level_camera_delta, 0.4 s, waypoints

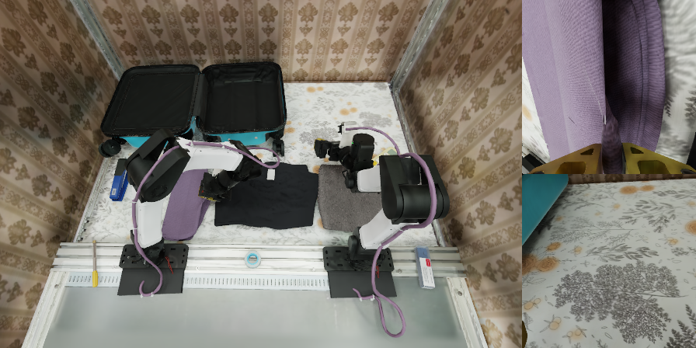R 231 763 567, -22 39 89, 97 13 19, 93. L -199 815 385, -60 80 1, 80 59 -4, 9. Camera 855, -2 87 50, 100 2 0

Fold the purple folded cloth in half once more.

R500500500 L505498502500500498491
